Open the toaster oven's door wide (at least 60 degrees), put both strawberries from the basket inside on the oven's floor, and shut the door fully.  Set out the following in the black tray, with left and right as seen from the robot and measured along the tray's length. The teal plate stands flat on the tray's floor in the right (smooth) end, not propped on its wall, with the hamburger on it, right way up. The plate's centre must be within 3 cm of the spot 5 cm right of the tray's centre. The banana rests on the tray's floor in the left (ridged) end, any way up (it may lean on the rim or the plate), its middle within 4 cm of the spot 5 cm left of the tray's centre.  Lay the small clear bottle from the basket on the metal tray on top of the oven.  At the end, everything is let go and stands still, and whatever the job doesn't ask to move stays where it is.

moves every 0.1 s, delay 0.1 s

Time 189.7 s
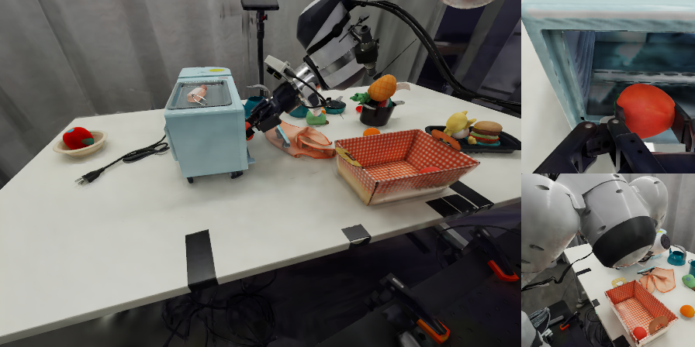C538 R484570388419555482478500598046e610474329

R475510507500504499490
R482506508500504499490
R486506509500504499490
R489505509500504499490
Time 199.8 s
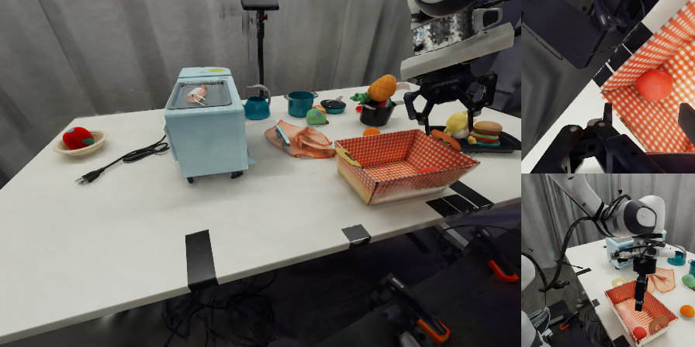C538 R601556354535590474425544550065e595430272

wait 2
R501514499
R503529499
R504541500
R507551500
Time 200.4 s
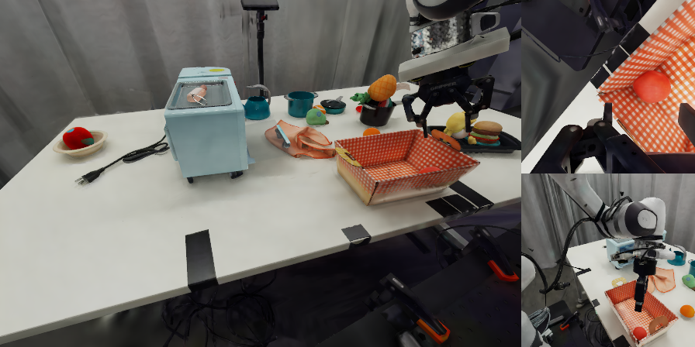C538 R601560354534590473425543551065e598430276

R507555500
R507553500
R505540500
R505534500
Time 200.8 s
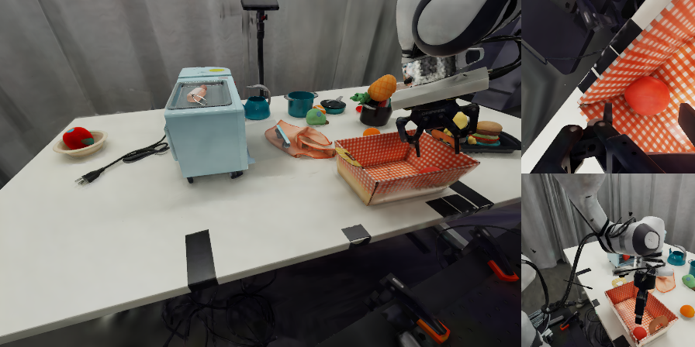C538 R603574354534590472426544550065e605433286

R506528501
R507525503
R506519503
R505517503
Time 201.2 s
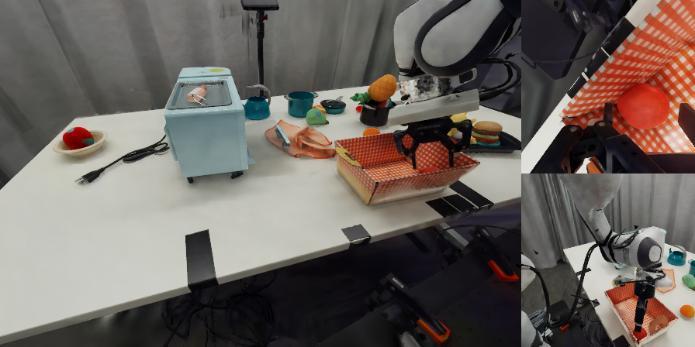C538 R604581353533590472426543551065e610436292

R504515503
R504514503502498498500
R504514502502498498500
R504513502
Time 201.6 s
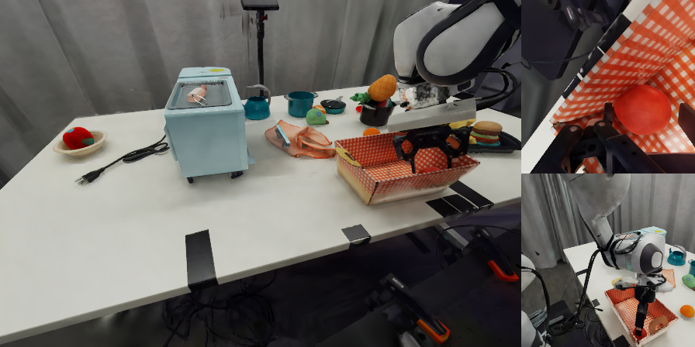C538 R605585353533590472426543551065e612438294

R503513502
R503512502
R502509502
R501506502
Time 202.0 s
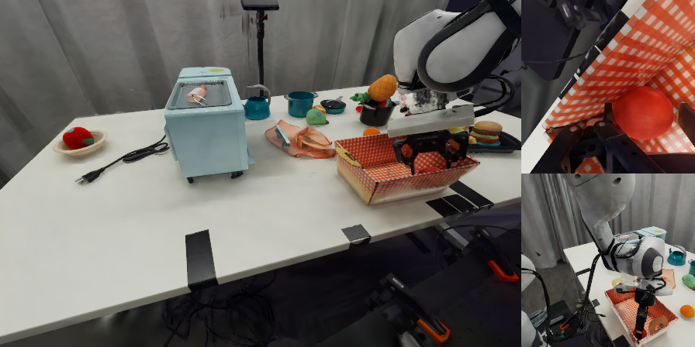C538 R606587353533590472426543551065e613439296

R501504503
R501503503501498498500
R501503502501498498500
R501503501
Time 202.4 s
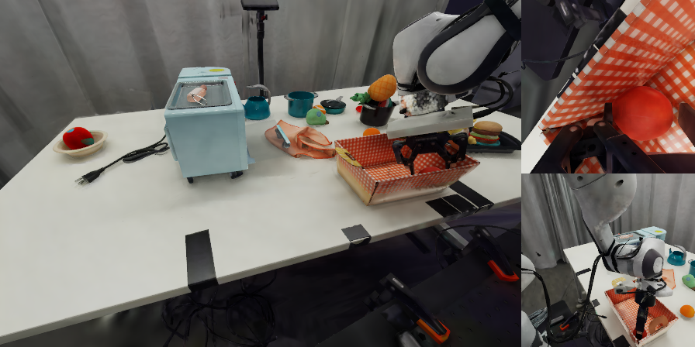C538 R606588354534590473426544551065e613439297

R500502501
hold
hold
hold
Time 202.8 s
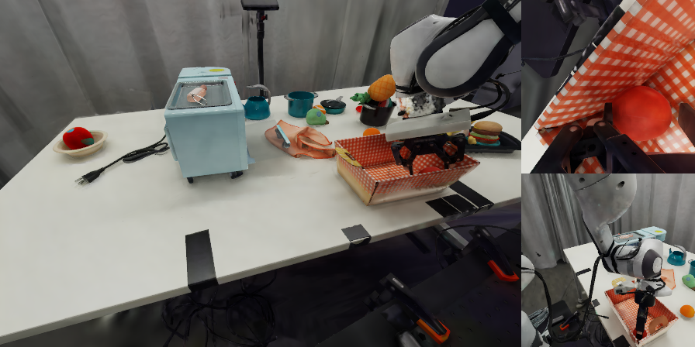C538 R606588354535590473426544550065e613440297

hold
R500500500500500500460
R500500500500500500460
R500500500500500500460
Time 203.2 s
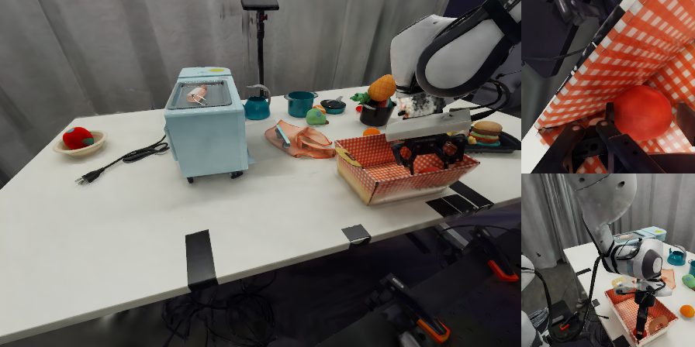C538 R606588354535590473426544550051e613440297

R500500500500500500460
R500500500500500500460
R500500500500500500460
hold
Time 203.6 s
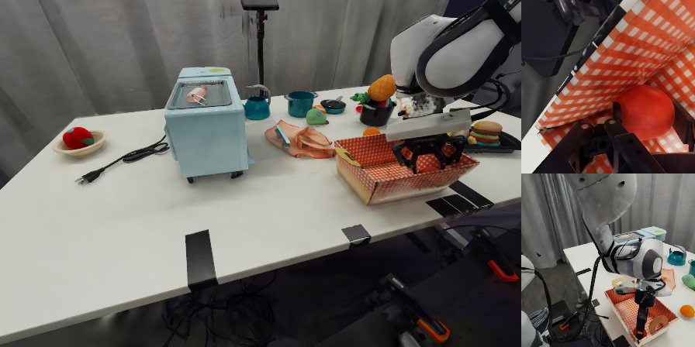C538 R606588354535590474426544550050e612438295

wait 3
R498477499
R495455498
R494433496
R497417494
R501410491
R503410488500498498490
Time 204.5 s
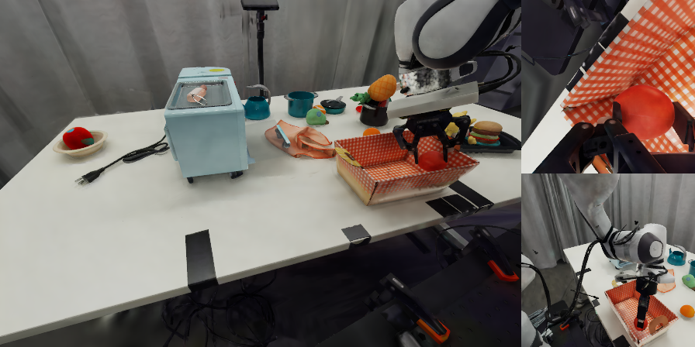C538 R603571356533591474426542552050e604434285

R504435487
R505459487
R504482486
R502495486497499500490
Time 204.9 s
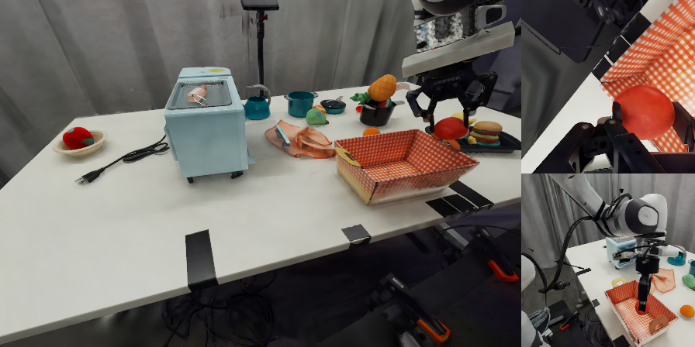C538 R603554356536591477426543552050e595430272

R501500486496500501490
R500500488496500501490
R500498491
R501497495
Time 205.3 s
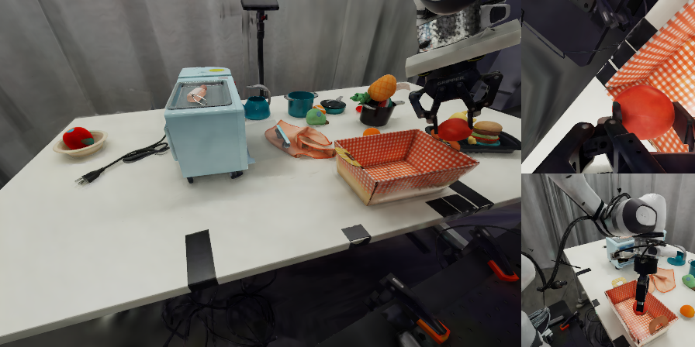C538 R603555353535590474425543551050e594429270

R501497497
R501497499
hold
hold
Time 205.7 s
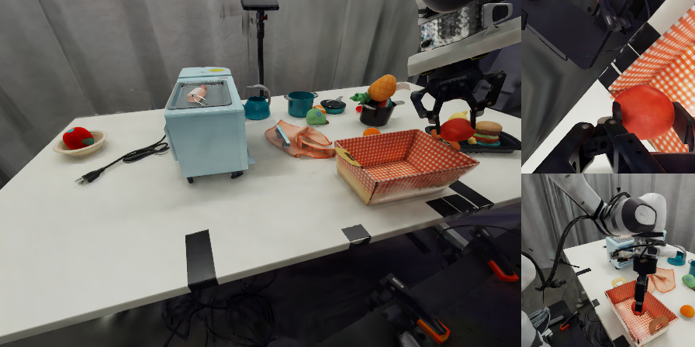C538 R604554353535590473425544550050e593429270

hold
hold
hold
R487502508500503504490
R473503515499507508490
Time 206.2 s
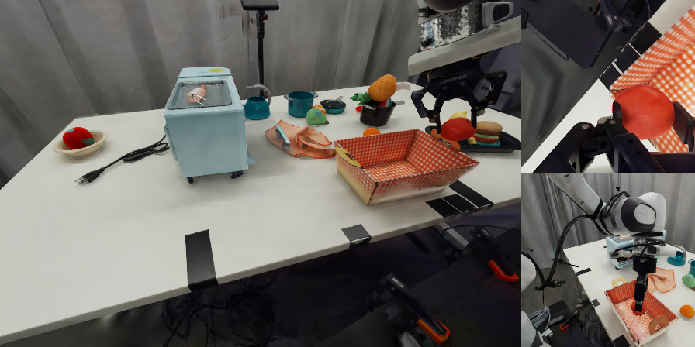C538 R603554353535590473426544551050e593429270

R461504523498510511490
R466504523498509509490
R463506526497510511490
R460507527497511512490
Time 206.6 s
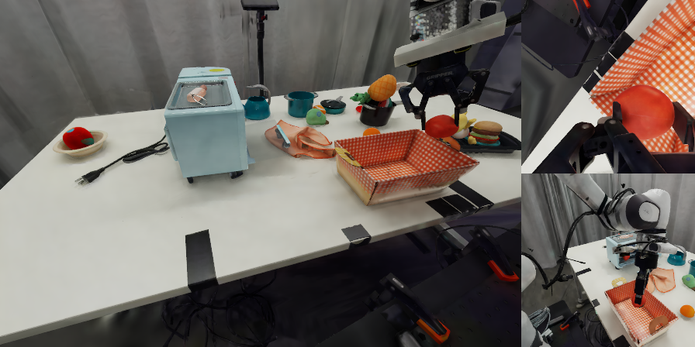C538 R595554357525592471425538555050e596430274

R454508529496513513490
R462507524497511510490
R460507525496511511490
R458507525496512511490
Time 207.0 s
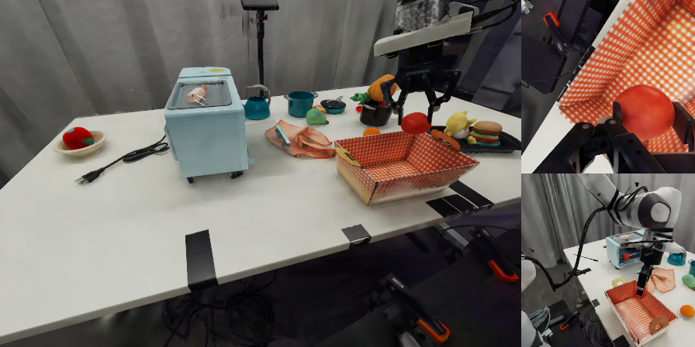C538 R585555363512594469427530561050e602432282

R452507528496513512490
R461506523496511510490
R460507524496511510490
R458508525495512511490
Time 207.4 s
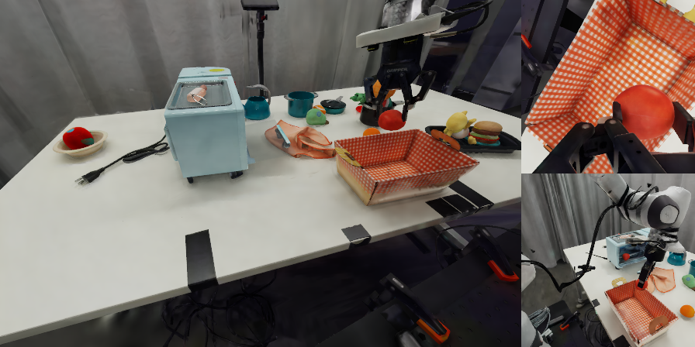C538 R574555369499594467430523567050e606435290

R453508527495513512490
R461508523496510509490
R461509524496511510490
R458509526495512510490
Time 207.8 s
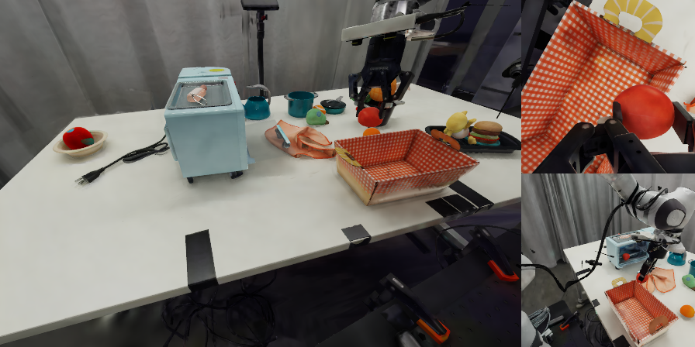C538 R564556375487593465433517573050e610439297

R453510529496513512490
R461510525496511509490e505522531
R460512526496511510490e504524532
R458513528496512510490
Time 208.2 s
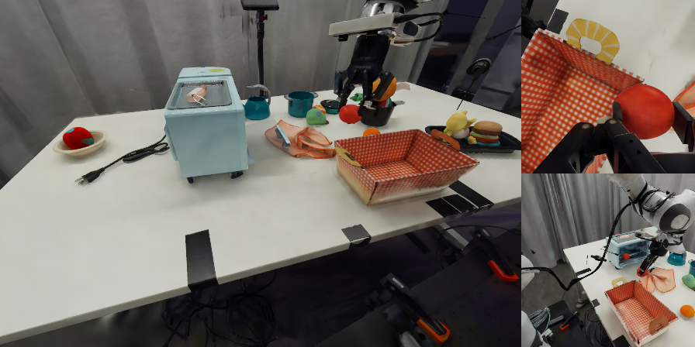C538 R553555380473590464438512578050e612443303

R455513532496514511490
R464514527497512508490
R464515527496512508490
R461516528496513509490
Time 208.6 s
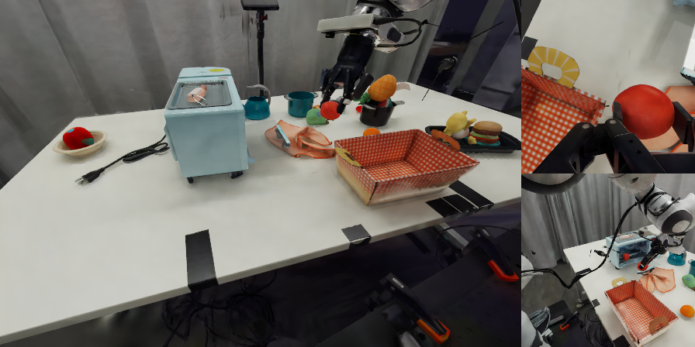C538 R543555387461586466444507583050e613448309

R455515531495514510490
R463516526496511508490
R462516526495511508490
R459517527495512509490
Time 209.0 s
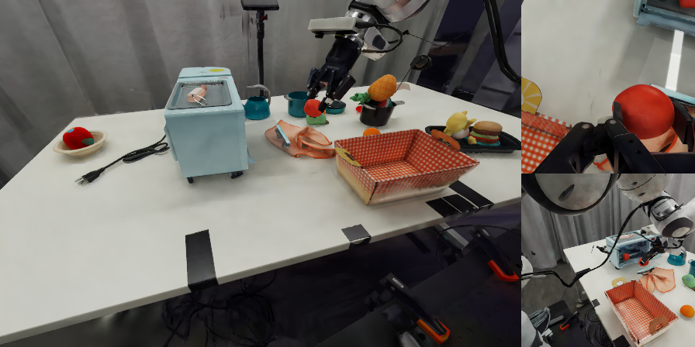C538 R533556393450581469451503587050e614453314

R454516530495514511490
R462516525495512508490
R461517525495512509490
R458517526494512509490
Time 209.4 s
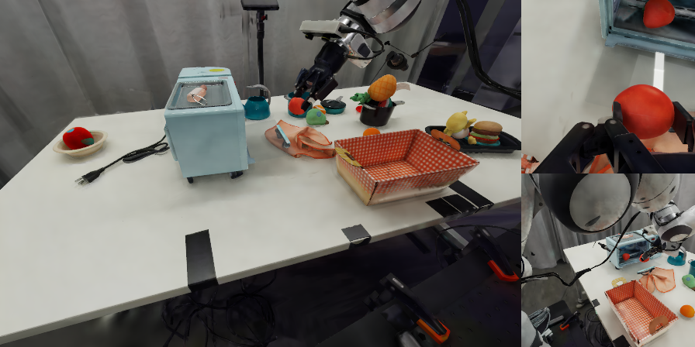C538 R523556399439574473459500591050e614459319

R453516529494513511490
R461517524494511508490
R459519524494512509490e487532522
R457520524494513510490e486534522
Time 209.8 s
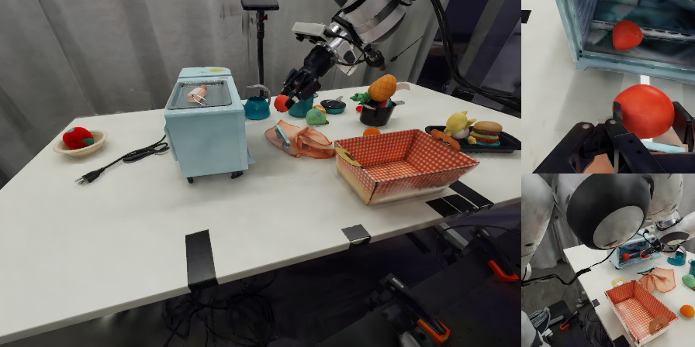C538 R512556405429567477467498595050e613465324

R453520526494514511490
R463521521495510507490
R460526516496508505490
R457529513496506504490
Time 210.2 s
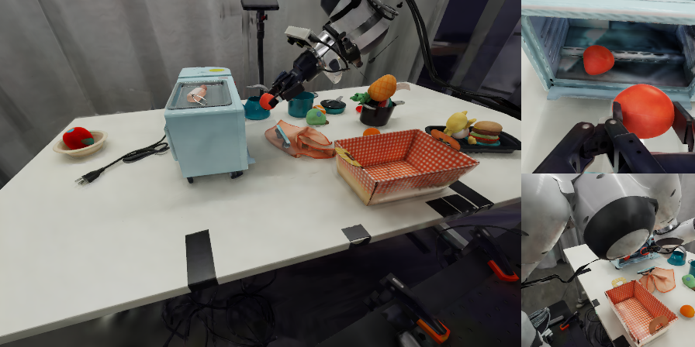C538 R502557411421559483477497597050e610471328

R455529510496506503490
R451533505496505502490
R450537501496504501490
R455537499496504499490
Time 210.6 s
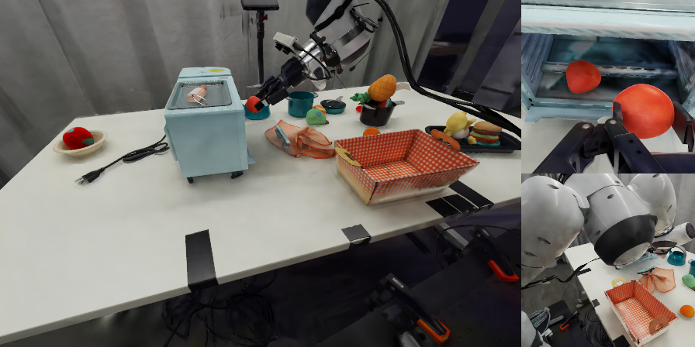C538 R490560412418556484479496598050e605476331

R457538498495504499490
R463537499496504498490
R468537500496503497490
R473536500496503497490
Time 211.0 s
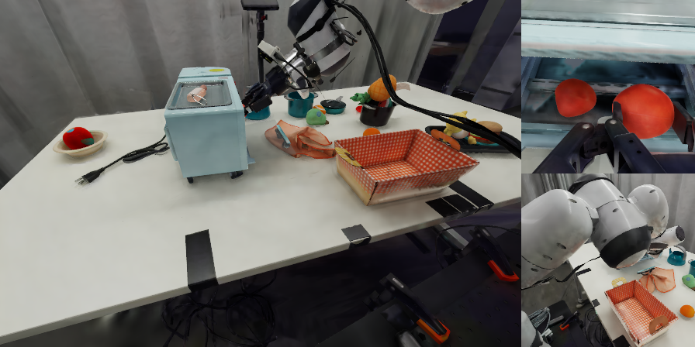C538 R479564410417554484479496598050e599481333

R480534501496503496490
R484534501497503496490
R487534501497503496490
R488534501497503495490
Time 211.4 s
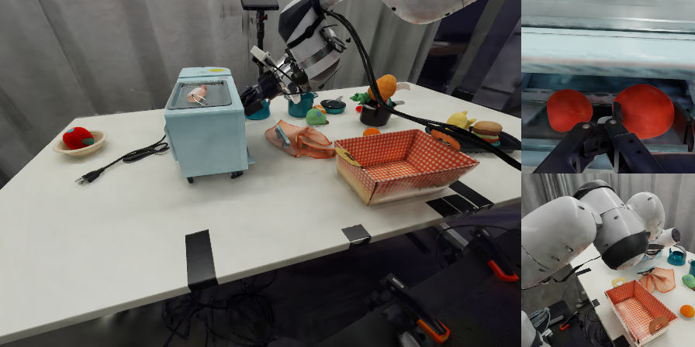C538 R475566410417553484479496598049e596485334

R488535500497503495490
R488535499497503495490
R488535499497502495490
R488534499497502495490
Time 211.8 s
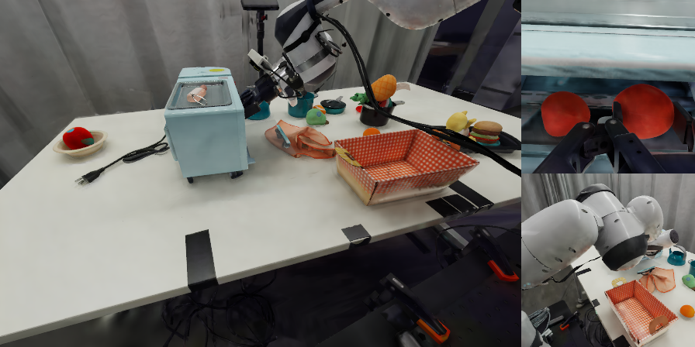C538 R472568410416553485480497598049e595487334

R491532500497502495490
R493531499497502495490
R495530499497502495490
R496529499497502494490
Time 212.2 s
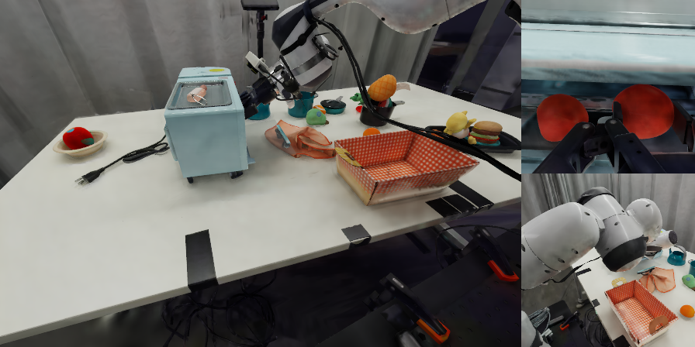C538 R471569410416552484480497598049e593488335

R496528499497502494490
R496528499497502494490
R496525498498502495490
R496517499499502497490
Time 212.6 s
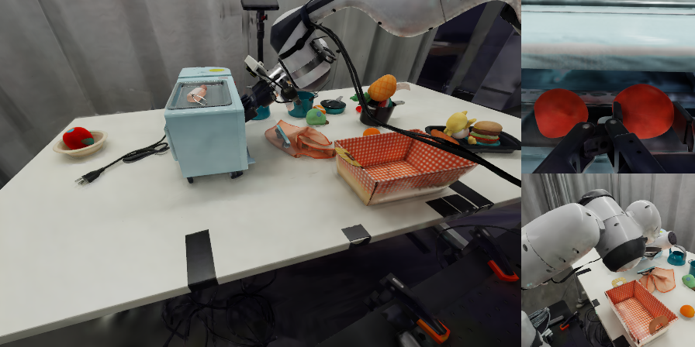C538 R470574409418555484481499598049e592489335

R498509501
R501501502
R503497502
R503497501
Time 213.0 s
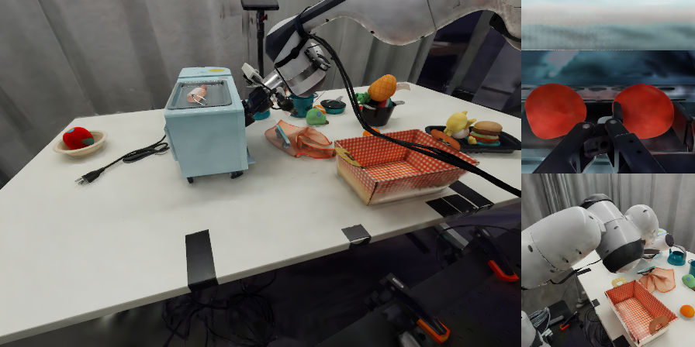C538 R469577410419556485482500598049e590491335

R503498499
R502499498
R502499497
R502499497
R502499497
R502499497
R501499497
R501498496
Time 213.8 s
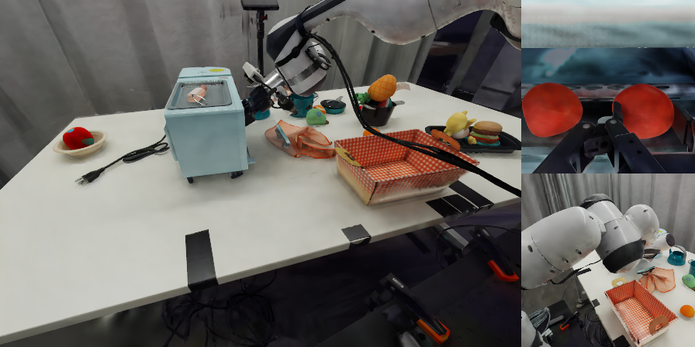C538 R470577410419556486483500598049e590491335

R500498497
R500497497
R500497499
R500498499
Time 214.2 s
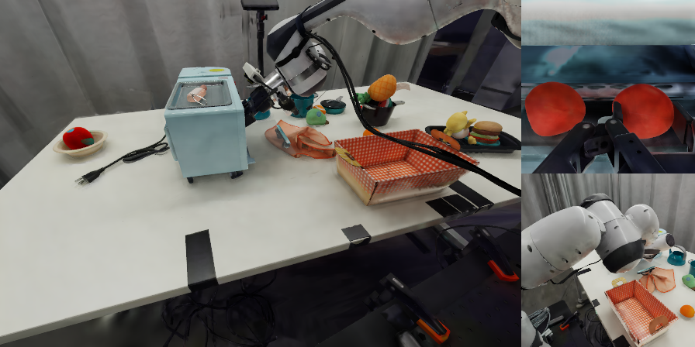C538 R470577410419556485482500598049e590491335

hold
hold
hold
hold
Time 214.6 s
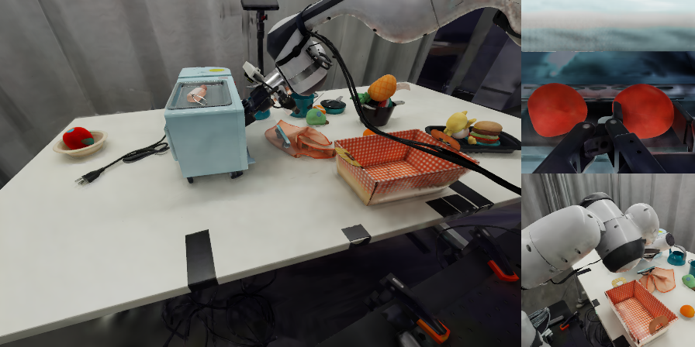C538 R470576409419556485482500598049e591490335

hold
R500500501500500500515
R500499501500500500515
R501499501500500500515
R501499501500500500509
